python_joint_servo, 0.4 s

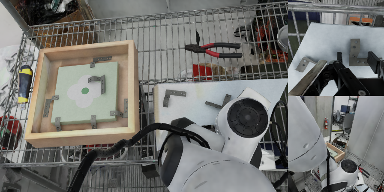R joints -43 49 16 -109 -10 170 -31, 611 -277 21, 28 2 -96, -11 99 -1, 50. Camera 295 -207 866, 44 17 -88, 6 -98 -16
arm.servo_j([-0.753, 0.857, 0.281, -1.896, -0.175, 2.968, -0.535])
arm.gripper.move(0.050)

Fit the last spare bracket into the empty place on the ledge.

arm.servo_j([-0.754, 0.853, 0.278, -1.900, -0.175, 2.968, -0.535])
arm.gripper.move(0.010)
